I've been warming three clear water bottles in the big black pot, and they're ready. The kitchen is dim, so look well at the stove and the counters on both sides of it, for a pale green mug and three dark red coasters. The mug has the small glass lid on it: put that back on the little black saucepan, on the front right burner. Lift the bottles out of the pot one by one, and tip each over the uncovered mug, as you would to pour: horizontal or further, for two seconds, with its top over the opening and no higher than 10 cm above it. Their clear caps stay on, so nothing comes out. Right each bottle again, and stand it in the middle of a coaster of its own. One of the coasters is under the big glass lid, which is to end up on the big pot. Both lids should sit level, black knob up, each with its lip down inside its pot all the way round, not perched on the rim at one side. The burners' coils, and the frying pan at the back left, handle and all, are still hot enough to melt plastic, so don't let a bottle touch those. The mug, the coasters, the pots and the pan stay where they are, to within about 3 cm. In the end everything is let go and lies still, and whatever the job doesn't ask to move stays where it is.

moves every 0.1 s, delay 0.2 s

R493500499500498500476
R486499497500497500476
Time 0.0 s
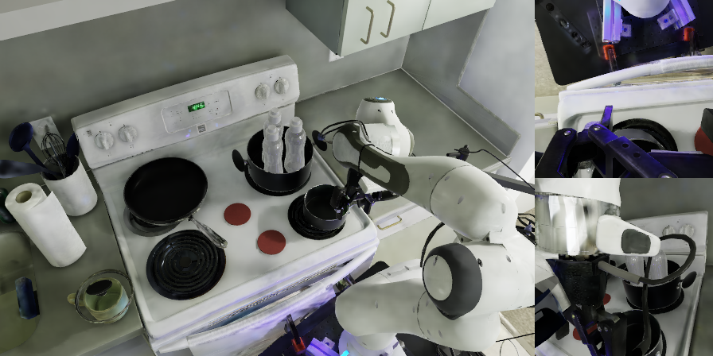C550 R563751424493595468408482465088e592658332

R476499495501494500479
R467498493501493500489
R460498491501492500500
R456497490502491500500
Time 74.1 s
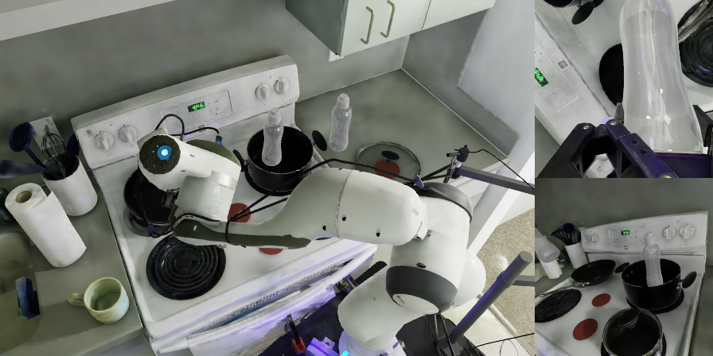C550 R449708420492584553478551417067e567652344

R466522477500489477490
R467525477499488477490
R467528476498488477490
R467531476497488477490
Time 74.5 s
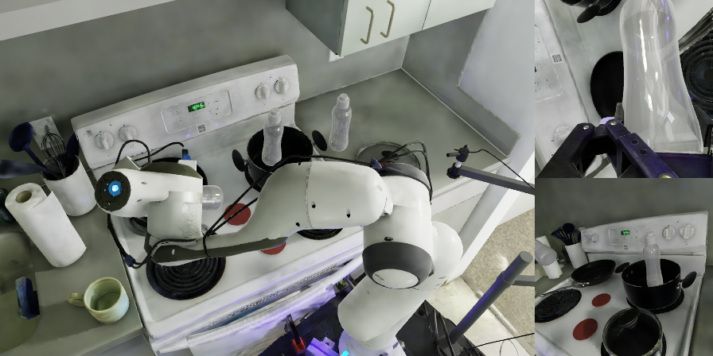C550 R443716414508581558501558419067e555652355

R467533477496489477490
R467535477495489476490
R466536478494489476490
R465536479493490476490
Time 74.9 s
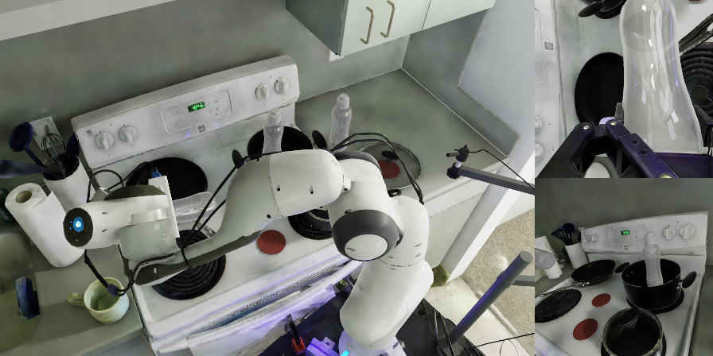C550 R437727409521576562523557421067e541657368

R464535479493491476490
R464534480493491476490
R463531479494492477490
R464527479495493478490
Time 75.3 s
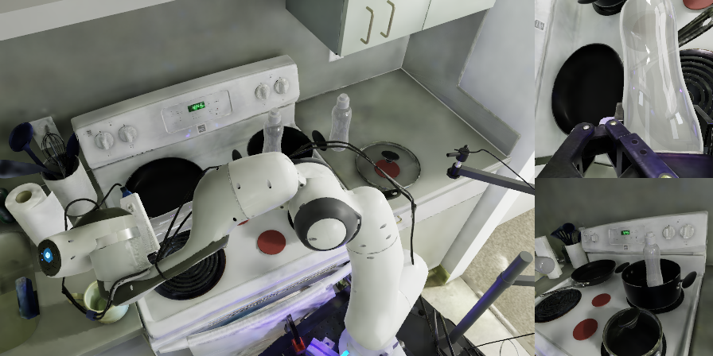C550 R430738405532571563542549424067e524668376

R471519481495495483490
R474514481496496484490
R478508483496496486490
R480504484497496487490
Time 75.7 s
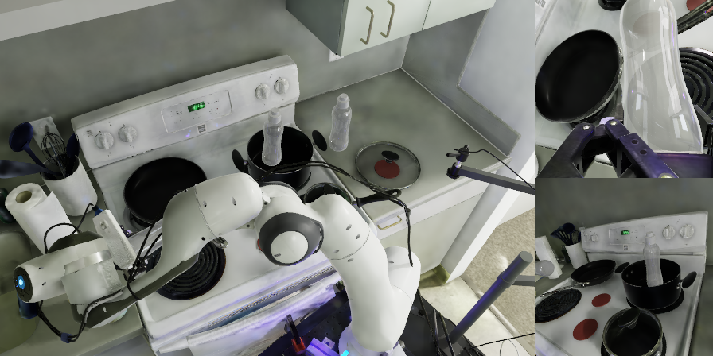C550 R421748400541564565556539427067e508684373

R483504483497497489490
R487502485497498491490
R489501486497498492490
R490500487497498492490
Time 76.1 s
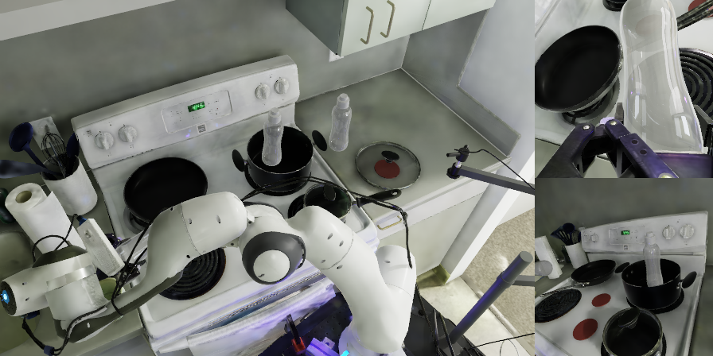C550 R418750398544560566561534428067e501692369

R490499487497498492490
R490500486497498492490
R489501485498498492490
R492500486498498494490
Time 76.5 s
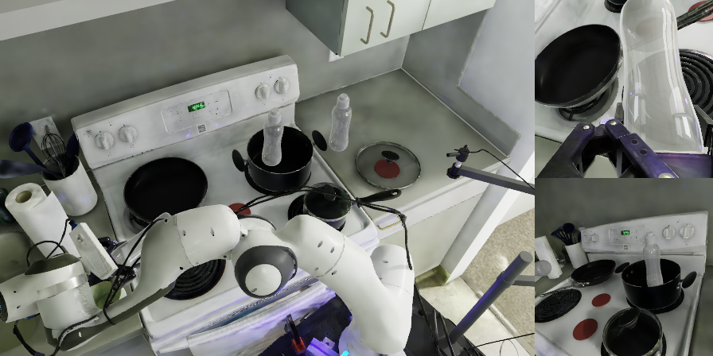C550 R415751397547558567563531429067e497698365

R494500487497498495490e491522480
R497498489497499497490
R498495491497499497490
R499494492497499497490
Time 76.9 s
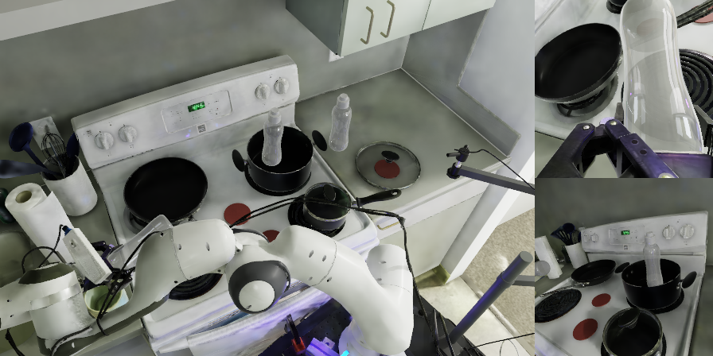C550 R413753396548556567565529429067e494705361

R499495492498498497490
R499497492498498498490
R499498494
R500499497
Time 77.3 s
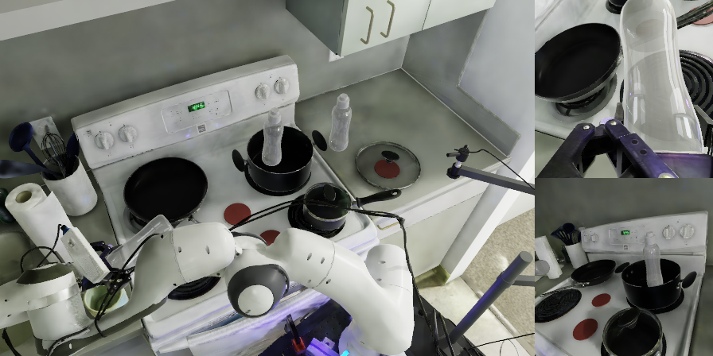C550 R413752395549556567566527429067e494706359

hold
hold
R501501501
R501502500
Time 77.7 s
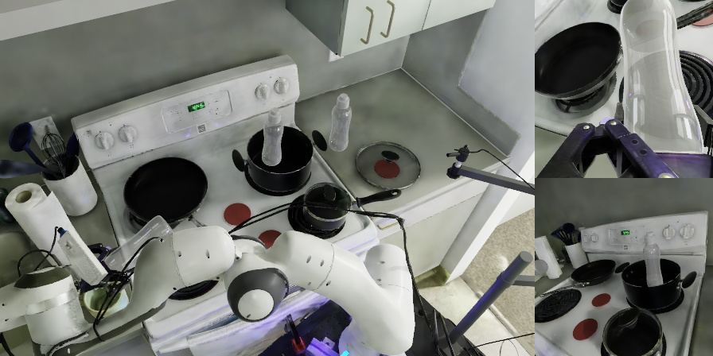C550 R413751394548556567567526430067e494707358

R501502499
hold
hold
hold
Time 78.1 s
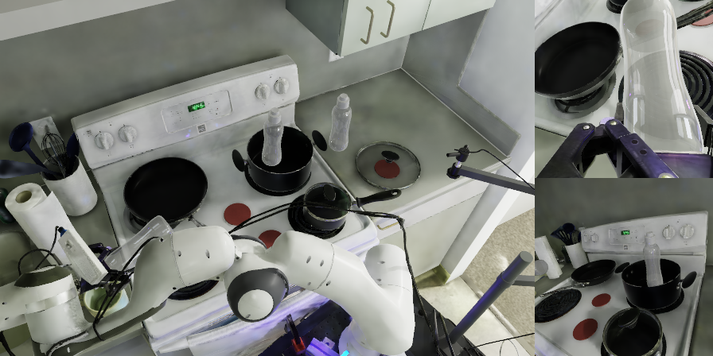C550 R413751394549556567566526430067e494707358

hold
hold
hold
hold
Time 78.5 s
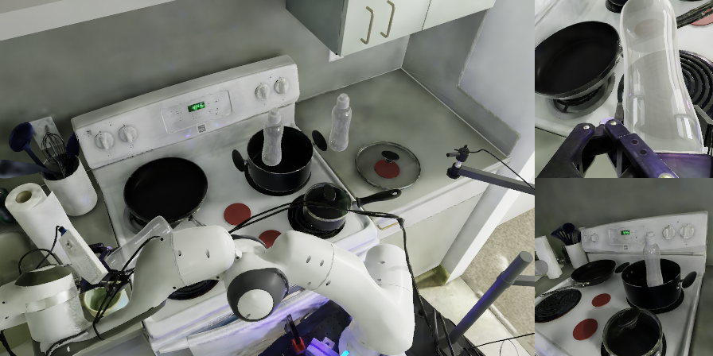C550 R413751394549557566566525429067e494707358

hold
hold
hold
hold
